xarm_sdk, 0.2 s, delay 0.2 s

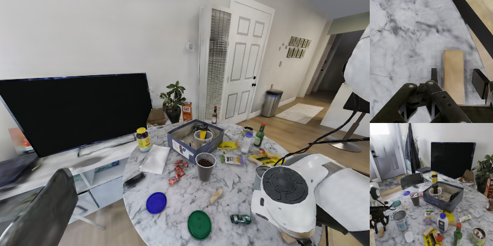R 214 156 20, -28 -41 -87, -83 56 0, 50. Camera 330 533 530, 65 -61 -44, -69 -72 -3
arm.set_servo_cartesian([214.3, 155.9, 19.8, -179.7, -29.9, -124.3])
arm.set_gripper_position(483)

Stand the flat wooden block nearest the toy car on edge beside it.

arm.set_servo_cartesian([214.3, 155.9, 19.8, -179.8, -30.0, -124.2])
arm.set_gripper_position(61)
